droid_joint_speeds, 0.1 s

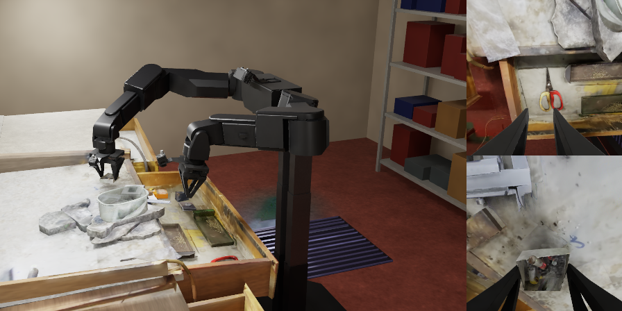R joints -93 16 113 -62 -98 8 74, 674 -94 52, 1 -6 -100, 80 -60 4, 51. L joints 107 -67 -108 117 100 44 -71, 508 331 140, 20 -1 -98, -8 -100 0, 27. Torso joints 42. Base. Camera 874 1631 739, -34 -88 -34, -93 36 0

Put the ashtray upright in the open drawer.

[-0.08, 0.11, 0.01, -0.35, -0.03, -0.29, -0.01, 0.65, 0.00, 0.00, 0.00, 0.00, 0.00, 0.00, 0.00, 0.72, 0.000, 0.000, 0.000, 0.00]
